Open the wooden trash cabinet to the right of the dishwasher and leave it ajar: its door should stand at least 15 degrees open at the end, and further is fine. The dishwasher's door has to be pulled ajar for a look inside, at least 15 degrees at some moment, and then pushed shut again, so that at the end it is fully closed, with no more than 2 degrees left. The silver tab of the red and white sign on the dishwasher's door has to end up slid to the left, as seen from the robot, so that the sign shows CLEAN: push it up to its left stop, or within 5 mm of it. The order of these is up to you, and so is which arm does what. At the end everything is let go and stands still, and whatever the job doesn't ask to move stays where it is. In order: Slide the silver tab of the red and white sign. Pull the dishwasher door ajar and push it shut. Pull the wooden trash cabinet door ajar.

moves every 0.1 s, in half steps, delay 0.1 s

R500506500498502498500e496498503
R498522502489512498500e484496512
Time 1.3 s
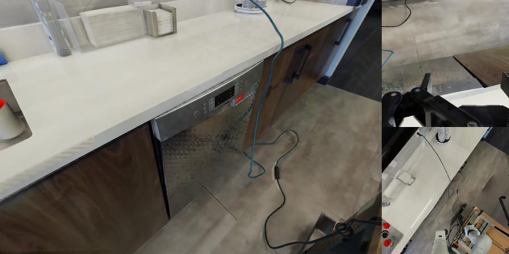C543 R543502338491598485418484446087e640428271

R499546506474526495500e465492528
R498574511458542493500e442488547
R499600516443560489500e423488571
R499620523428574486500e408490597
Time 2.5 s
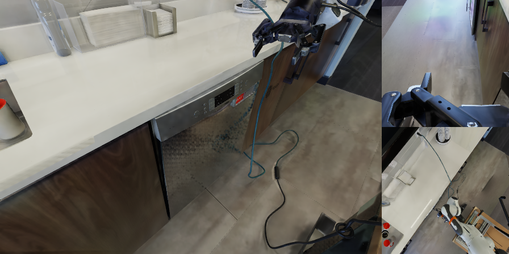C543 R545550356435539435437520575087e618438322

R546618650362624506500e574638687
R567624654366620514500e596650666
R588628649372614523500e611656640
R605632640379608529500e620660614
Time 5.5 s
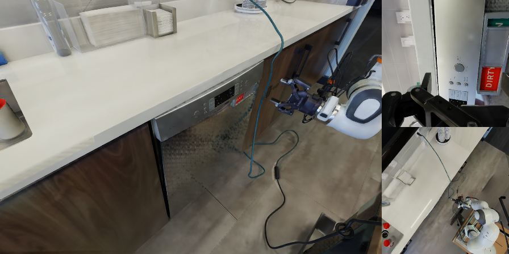C543 R581599415420488558490599506087e652489361

R462520553497502495500
R456522554497502495500
R452524555497502495500
R448526556497504495500
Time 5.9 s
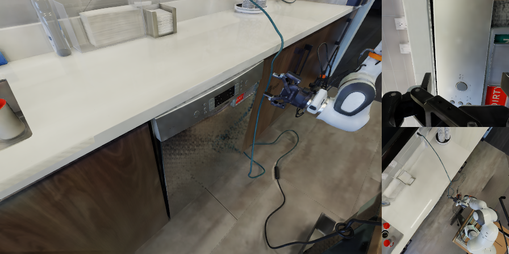C543 R576598425421489561491599506087e649489362

R446526552497504495500
R450528543
R454528534
R461528529497498495500
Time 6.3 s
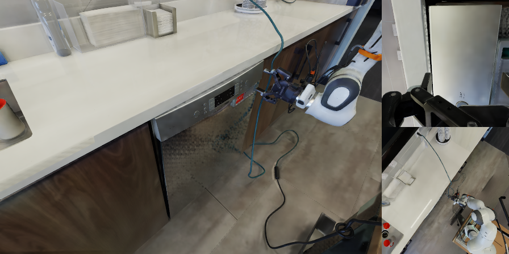C543 R570598432423489563491599506087e646491363

R466528523497496495500
R469526517497496495500
R468526511
R453522498
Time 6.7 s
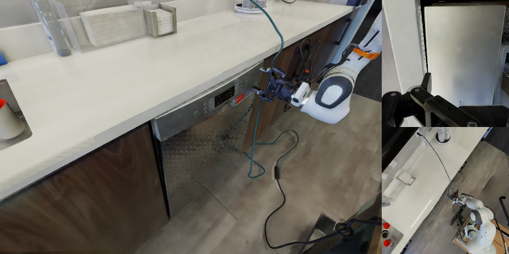C543 R568598434423489563491599506088e644491364

R438520484
R424520471
R411520457499496494500
R409520454501496494500
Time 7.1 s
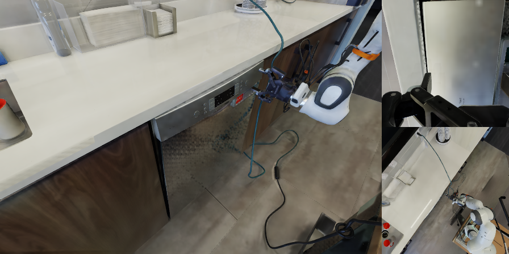C543 R565599432423490563491599505088e644491364

R411518455501496494500
R416516458503496493500
R418514462503496495500
R425514465503496495500
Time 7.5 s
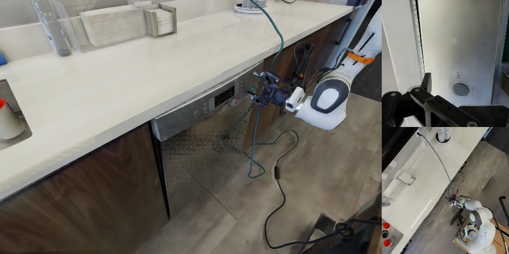C543 R558599425423491563491600504088e642491364

R431514465505496495500
R448514468505498495500
R461514469505496497500
R475510466504496497500
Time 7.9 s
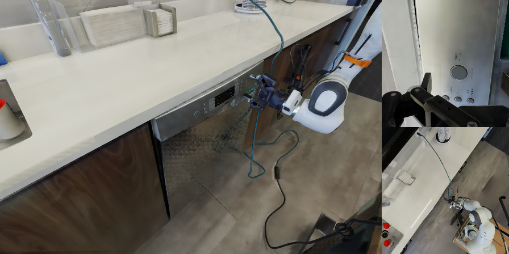C543 R554600421423492563492600503088e641492364

R490510463
R498508453505498497500
R507508443505498497500
R491508428506496499500
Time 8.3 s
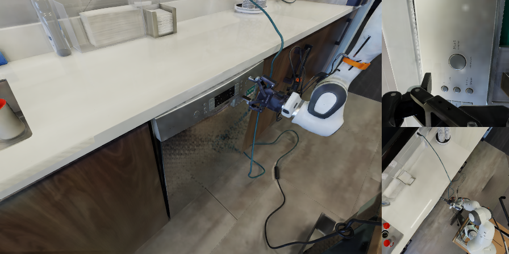C543 R553600417423491563491600504088e641492365

R474506415506494501500
R451504414508492500500
R436504417509490502500
R421502427511490502500
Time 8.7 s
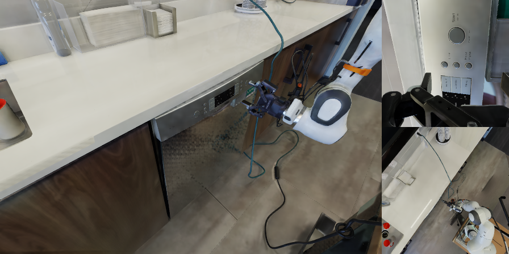C543 R549600408422489562490599504088e640494365

R417502434511490504500
R416502442511490502500
R420504451509490502500
R442508467508494500500
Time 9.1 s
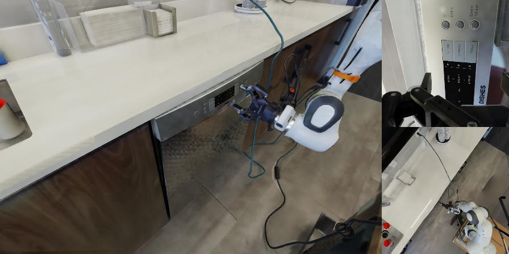C543 R538599400420485559487599506088e636497366

R447510482508494500500
R453512491508496500500
R458512494506498499500
R465510497506498499500
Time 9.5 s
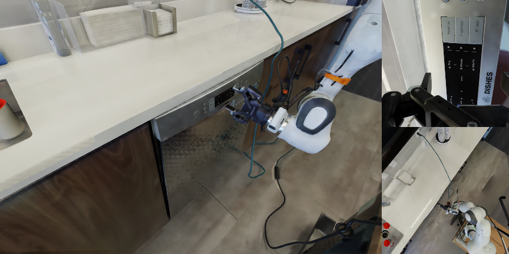C543 R532598399419483557484598508088e634499366

R469510498505498497500
R479504498505498495500
R485500495503498495500
R490496490503498493500
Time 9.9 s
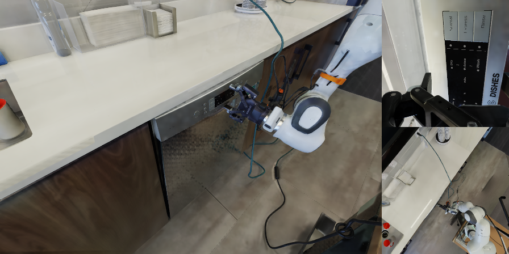C543 R530597400420482556483598508088e632500366

R490490490503498493500
R490488490503498493500
R490486490503498495500
R492488489503498495500
R492490489503498495500
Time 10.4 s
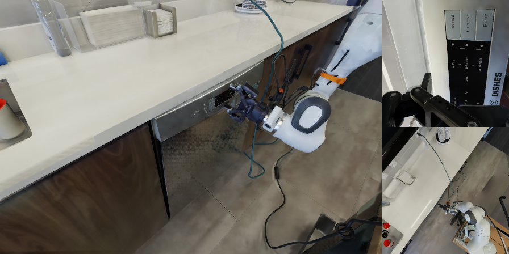C543 R530597400420482557483598508088e632499366

R492492491503498493500
R492492491505498493500
R494492491505498493500
R494494491503498495500
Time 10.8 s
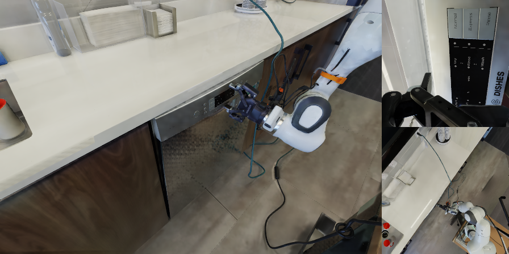C543 R529596399420482557484598509088e632499366

R494494493
R494494493
R496496493
R496496493
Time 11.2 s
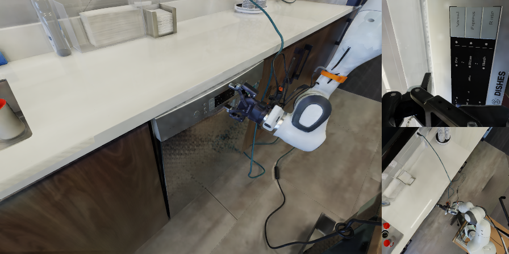C543 R529596399419483556486599510088e632498366

R496496493
R496496493
R496496493
R496496493
R496496493
R496496493
R501482487503498504500
R508470482505498505500
R519460472508498507500
R528448459508498509500
R540444449509498512500
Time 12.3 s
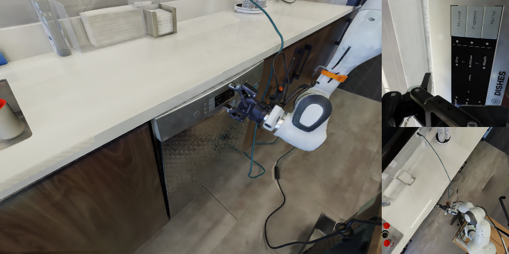C543 R530596398419484556487599511088e632497366

R549440441512498516500
R552440438512498518500
R554440438512498520500
R556444435514494519500
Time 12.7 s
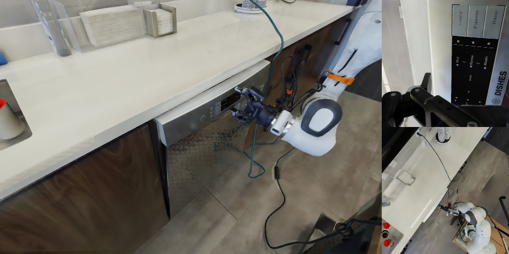C543 R535596392419482555487598512088e633497366

R557448433515490521500
R561452430515486523500
R565458427515484523500
R564464425515484523500
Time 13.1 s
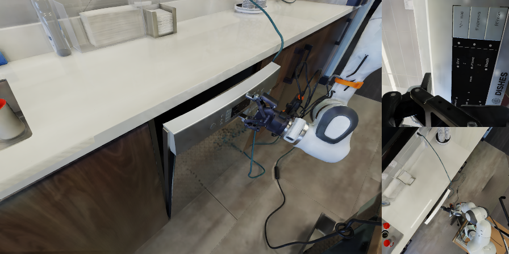C543 R543598383415480548485598514088e636498366

R565470427515484523500
R561474430515484523500
R558478435515484523500
R540472455513488524500
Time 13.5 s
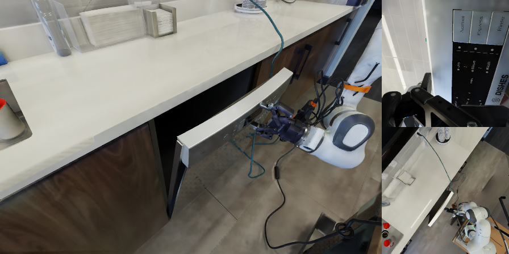C543 R552600373411477539482597516088e638501366

R533474462513490524500
R530474467513490524500
R526474470511490522500
R527478472511492522500
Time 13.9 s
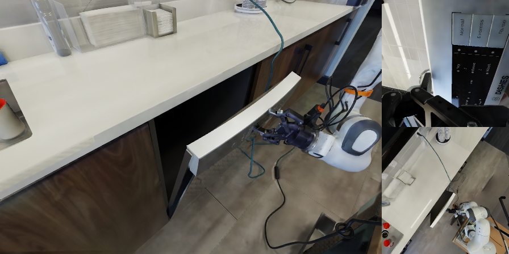C543 R556601368409474532479596518088e640504366

R525478474510494520500
R522478477508494521500
R520480479508494521500
R515478485508496519500
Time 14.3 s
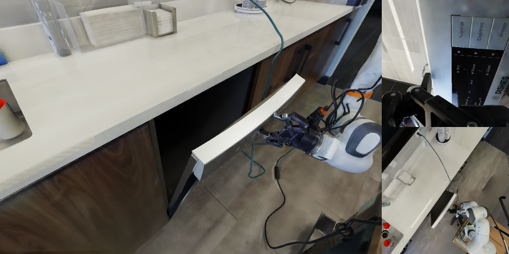C543 R559603366408472528477596518088e640506366

R516480487508496519500
R514482487508496519500
R514482489508496519500
R511484492506498519500
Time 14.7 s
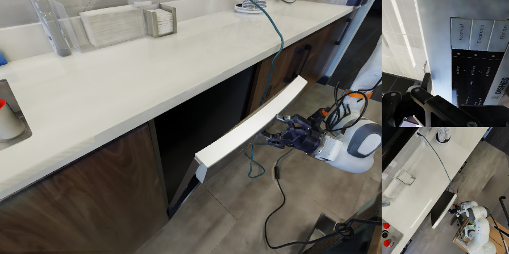C543 R560603364407471525476595519088e641507366

R507486494506498517500
R505484497506500517500
R505484497506500517500
R505484497506500517500
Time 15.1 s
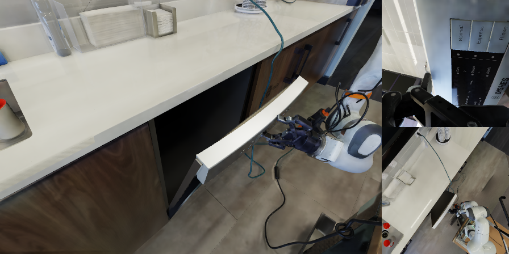C543 R561603364407470524475595519088e641508366

R505484497506500517500
R504484497503500516500
R504484497503502516500
R502484500502502512500
R502484500502502510500
